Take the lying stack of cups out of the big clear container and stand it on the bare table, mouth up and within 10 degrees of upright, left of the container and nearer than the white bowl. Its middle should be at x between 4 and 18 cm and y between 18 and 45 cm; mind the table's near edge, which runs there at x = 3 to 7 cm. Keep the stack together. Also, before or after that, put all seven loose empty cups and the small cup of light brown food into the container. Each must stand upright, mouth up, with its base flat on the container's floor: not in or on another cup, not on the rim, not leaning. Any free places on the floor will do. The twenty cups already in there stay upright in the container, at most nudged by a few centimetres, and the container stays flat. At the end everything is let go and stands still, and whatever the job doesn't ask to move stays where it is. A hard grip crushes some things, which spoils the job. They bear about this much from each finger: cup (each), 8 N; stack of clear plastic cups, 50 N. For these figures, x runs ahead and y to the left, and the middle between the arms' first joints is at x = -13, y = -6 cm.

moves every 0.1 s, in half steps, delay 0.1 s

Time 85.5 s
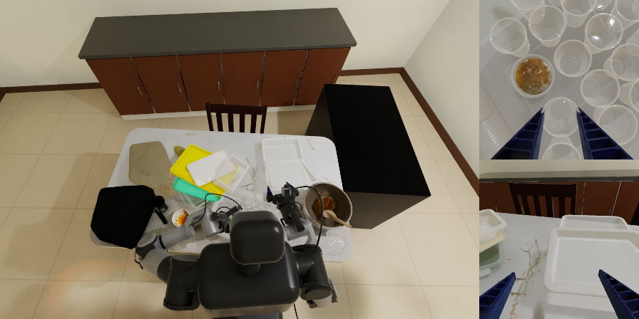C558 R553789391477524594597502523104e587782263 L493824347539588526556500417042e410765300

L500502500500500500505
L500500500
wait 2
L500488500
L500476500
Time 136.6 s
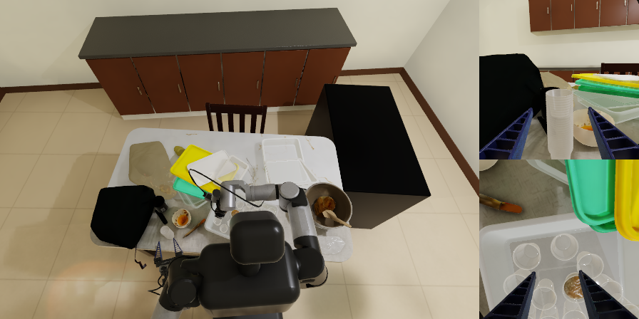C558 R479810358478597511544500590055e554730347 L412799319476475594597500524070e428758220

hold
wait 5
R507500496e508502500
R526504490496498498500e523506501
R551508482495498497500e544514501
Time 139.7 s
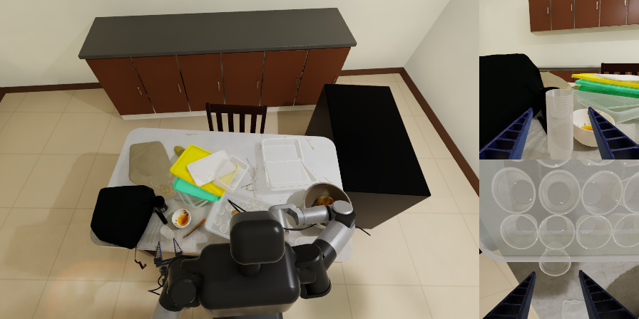C558 R547819327499600501534500594055e607740329 L412799319476475594597500524070e428758220

R501536499
R499524499
R499518496
R499510499500498500495
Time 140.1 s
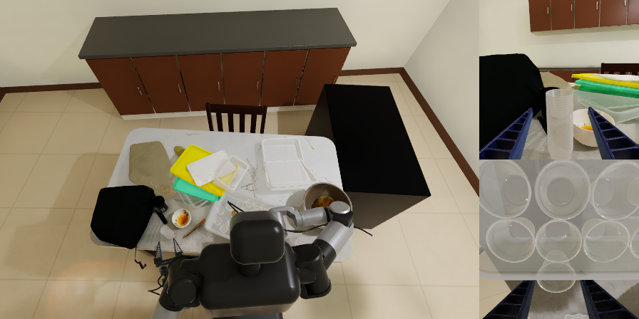C558 R547825326499600501534500594055e606742328 L412799319476475594597500524070e428758220

R499504499499498499495
R499500499500500500495
R499500499500500500495
R500500500500500500495
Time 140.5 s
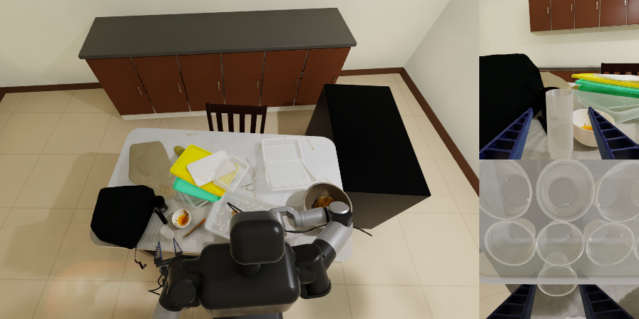C558 R547826326499600501533500594049e606743328 L412799319476475594597500524070e428758220

R500500500500500500495
R500500500500500500495
R500500500500500500495
hold
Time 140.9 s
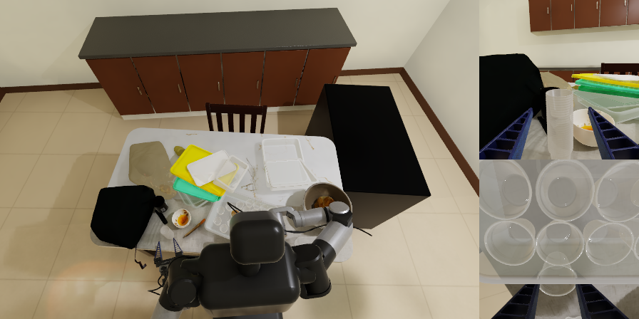C558 R547826326499600501533500594042e606743328 L412799319476475594597500524070e428758220

hold
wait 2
R512496495
R525494491
R518482490
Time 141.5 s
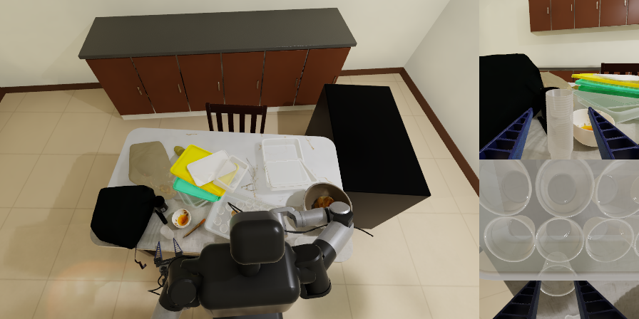C558 R549826326499600501533500594041e607742328 L412799319476475594597500524070e428758220

R500470492
R493458498
R493452504
R495430507
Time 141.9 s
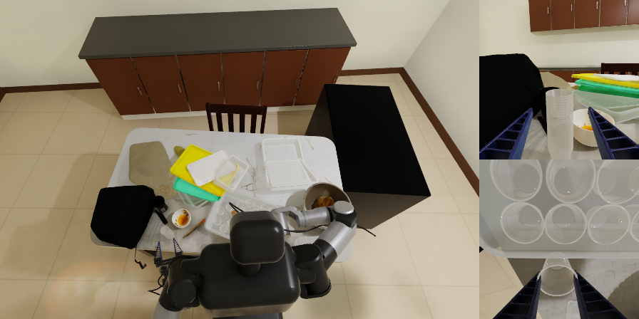C558 R549820324500600500534500594041e608738328 L412799319476475594597500524070e428758220

R498408507e500428521
R462410526e463436546
R425422543504496502500
R444458531
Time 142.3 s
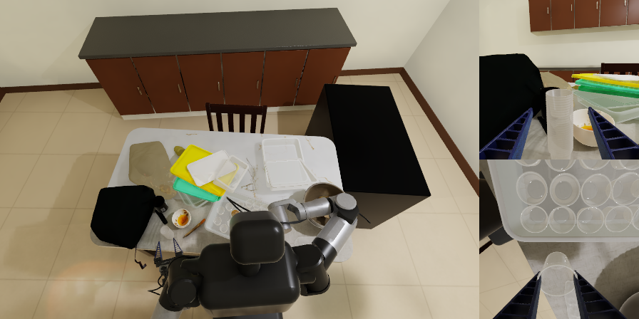C558 R545803326500600499533501594041e605728334 L412799319476475594597500524070e428758220

R484486515
hold
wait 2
R496500504e494500503
R484502512e485502508
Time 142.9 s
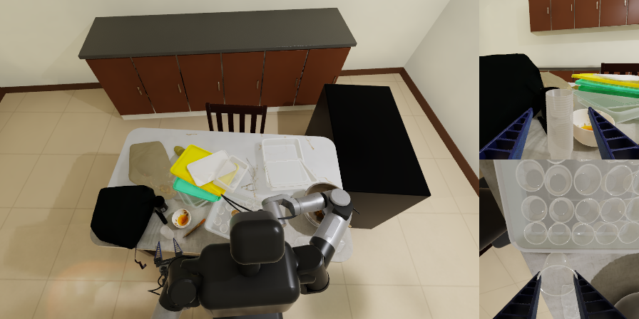C558 R540800328499600500532500595041e599727338 L412799319476475594597500524070e428758220

R466506522499500501500e472506514
R451508533497500503500e461508519
R436508539496500504500e451510523
R425510543e438508526
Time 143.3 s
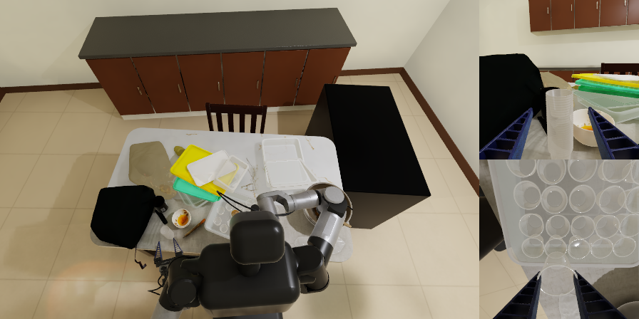C558 R532801333498600499532502595041e593728341 L412799319476475594597500524070e428758220

R418512546498500504500e428508524
R412512546498498504500e422506521
R410514546e414504518
R408514542499498499500e406502515
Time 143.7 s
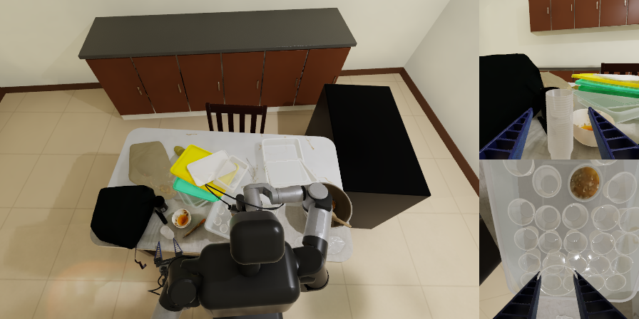C558 R515803342496600497531504595041e578729346 L412799319476475594597500524070e428758220

R411516539e406500509
R416516535501498499500e411498502
R423514531e415496495
R431512527503498497500e420496491
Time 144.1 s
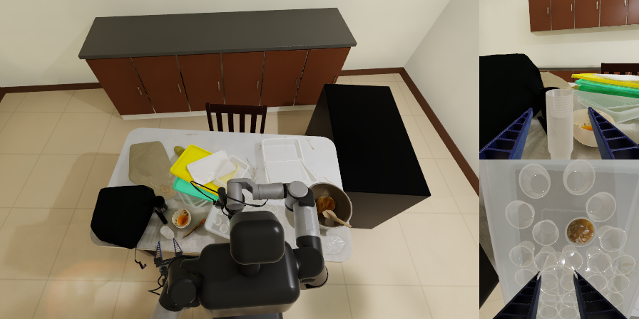C558 R497806350496600497529504596041e559729347 L412799319476475594597500524070e428758220

R439512522e426496489
R448512517504498496500e437496487
R460508515e448498487
R471506510e464498489
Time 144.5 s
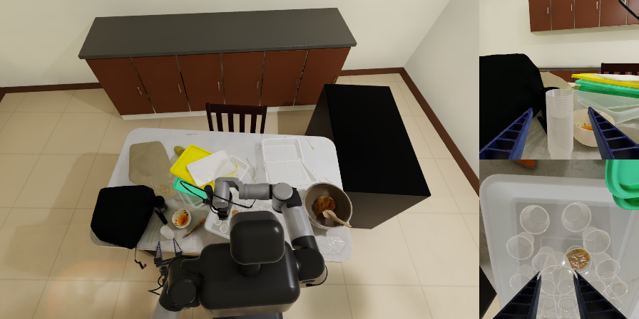C558 R485808354499600499527502596041e545729345 L412799319476475594597500524070e428758220

R484504509503500500500e481498493
R493502501e490500498
hold
hold
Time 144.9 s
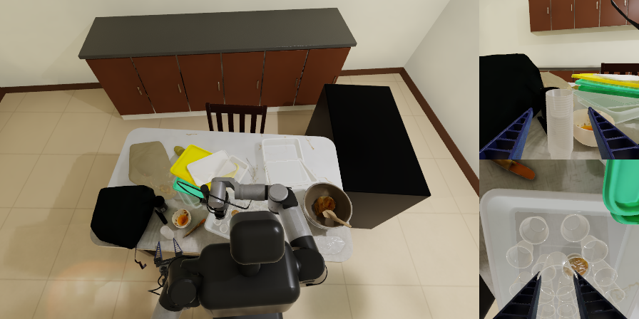C558 R483809355499600500527500596041e541729344 L412799319476475594597500524070e428758220

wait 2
R500526500
R503548503
R506560500
R504560499
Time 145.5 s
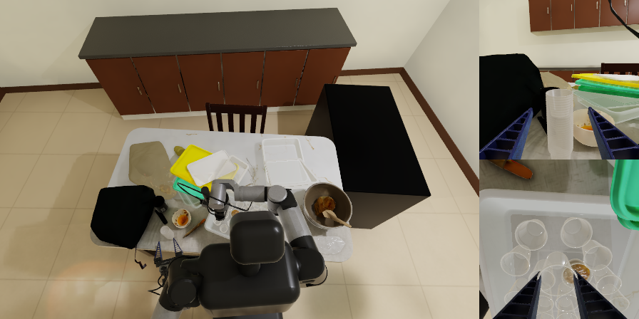C558 R482815355499600501527500596041e541731343 L412799319476475594597500524070e428758220

R503550497
R503538500
R501526501
R501518499
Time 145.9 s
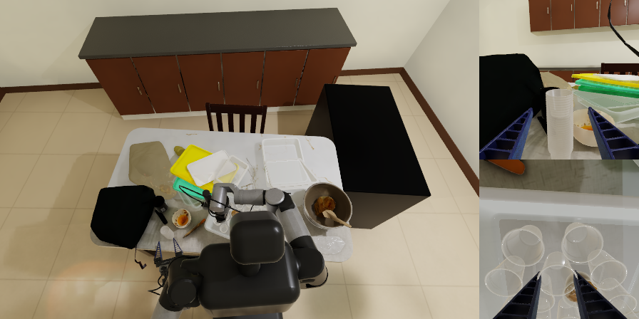C558 R483824355499600500527500596041e540736342 L412799319476475594597500524070e428758220

R501510499499500499507e494494500
R501504499499500499508e496492501
R501500504501500499505
hold
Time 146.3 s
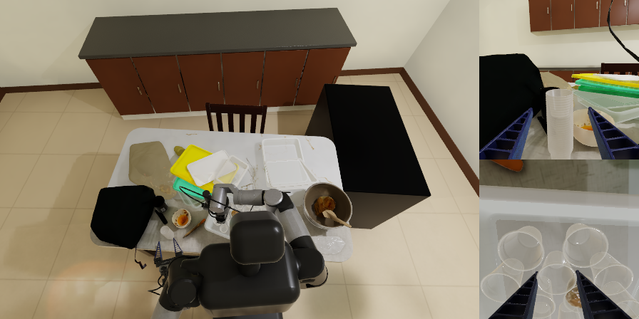C558 R483825355499600500527500596047e539736342 L412799319476475594597500524070e428758220

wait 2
R500488500
R500476500
R500456500
R501442501
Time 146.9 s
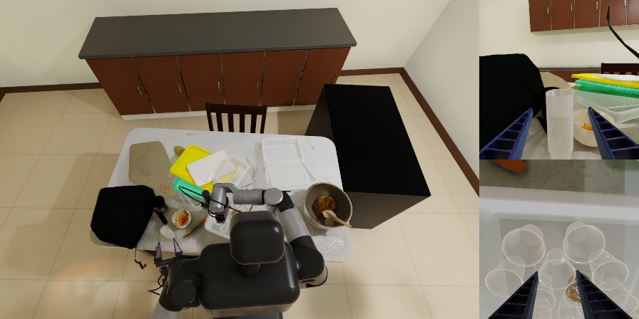C558 R483822355500600500527500596048e540734342 L412799319476475594597500524070e428758220

R516422494501500501533
R532408488501500501533
R558412478500498500519
R575424467
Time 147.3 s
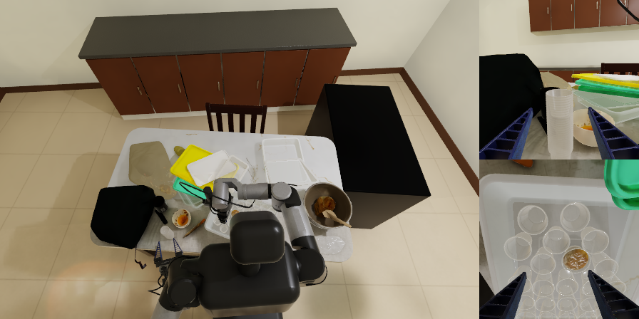C558 R488806353500600500528500596079e546726346 L412799319476475594597500524070e428758220

R552458477e556464512
R513486491e518480502
hold
hold
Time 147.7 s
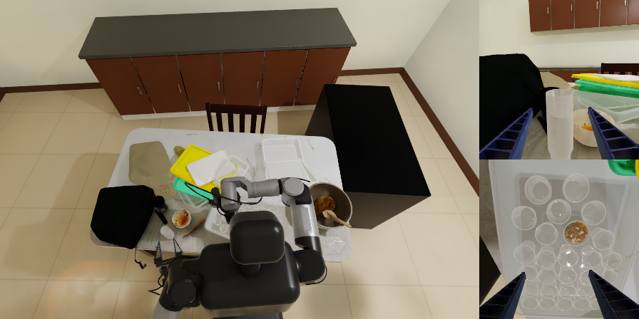C558 R496799350500600500527500596080e555720348 L412799319476475594597500524070e428758220

hold
hold
hold
hold
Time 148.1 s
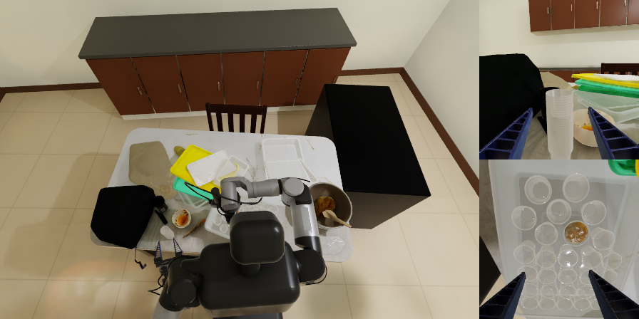C558 R496799350500600500527500596080e555720348 L412799319476475594597500524070e428758220

hold
hold
hold
hold
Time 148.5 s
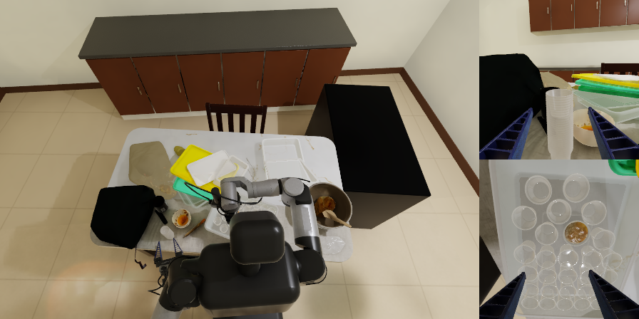C558 R496799349500600500527500596080e555720348 L412799319476475594597500524070e428758220

hold
hold
hold
hold
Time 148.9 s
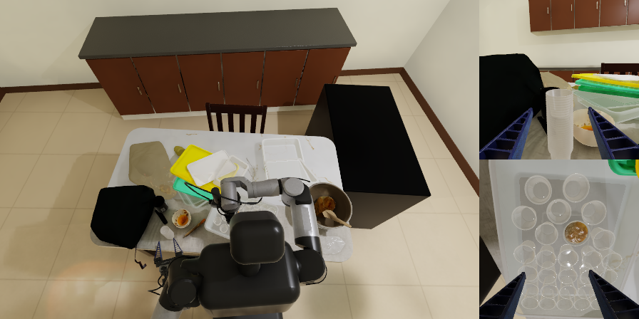C558 R496799350500600500527500596080e555720348 L412799319476475594597500524070e428758220

done
